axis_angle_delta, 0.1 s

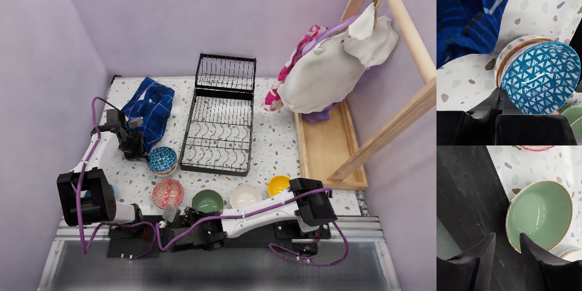R 8 69 90, 47 36 -80, 87 -36 34, 33. L 249 287 83, 29 -26 -92, 10 -95 30, 2. Camera -178 4 944, 49 0 -87, 0 -100 0

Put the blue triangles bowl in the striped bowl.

right position: 0.7 0.1 -2.1; rotation: 0.61 0.49 0.62 3.3; gripper: 3.5
left position: 0.4 0.1 -0.7; rotation: 0.91 0.39 0.15 0.3; gripper: 0.0
